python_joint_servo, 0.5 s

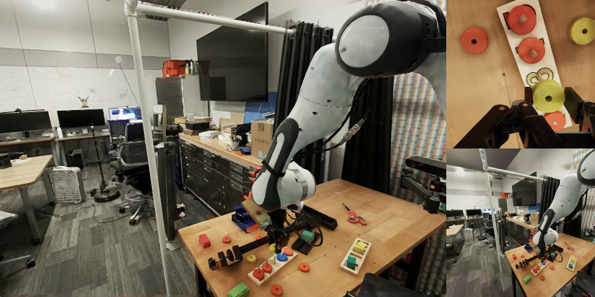R joints 2 23 -15 -139 13 161 93, 469 -123 84, -1 0 -100, 89 -45 -1, 35. Camera 125 468 606, 69 -69 -24, -71 -70 -2
arm.servo_j([0.042, 0.396, -0.253, -2.423, 0.229, 2.809, 1.627])
arm.gripper.move(0.035)

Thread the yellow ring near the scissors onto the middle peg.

arm.servo_j([0.018, 0.441, -0.220, -2.410, 0.249, 2.842, 1.617])
arm.gripper.move(0.000)
